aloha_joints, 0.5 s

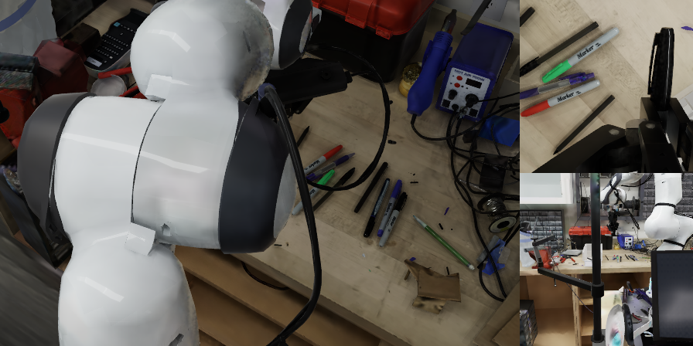R joints 20 11 -1 -113 -1 124 -29, 559 191 227, -1 -3 -100, -75 66 -1, 12. Camera -100 -195 1072, 52 33 -79, 54 -84 0
[0.355, 0.193, -0.017, -1.970, -0.019, 2.165, -0.509, 0.13]

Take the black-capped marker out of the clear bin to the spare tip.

[0.334, 0.462, -0.001, -2.022, 0.014, 2.505, -0.557, 0.00]
